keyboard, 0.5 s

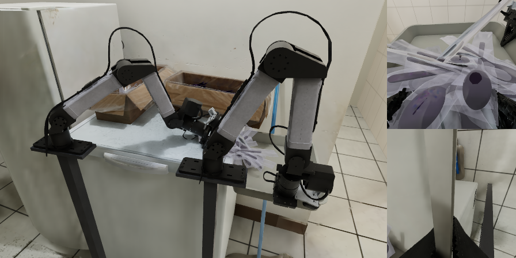R 290 599 572, 13 92 36, -29 38 -88, 10. L 127 526 824, 90 34 -28, -31 4 -95, 94. Camera 542, 0 50 87, 100 0 0

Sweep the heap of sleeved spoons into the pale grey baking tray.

R> d1 x10 L> d63 f1 s13
